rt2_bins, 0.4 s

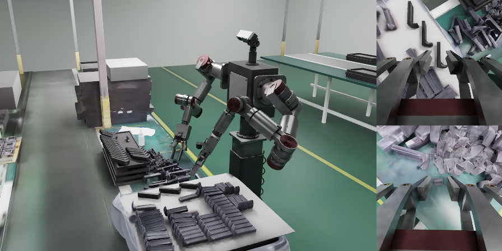R 389 -47 28, 41 36 -84, 65 -76 0, 33. L 450 419 187, 40 -24 -88, -51 -86 0, 31. Camera 930 1680 888, -32 -88 -34, -94 34 0

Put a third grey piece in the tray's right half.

0 128 129 128 128 128 128 255 128 128 128 128 128 128 155
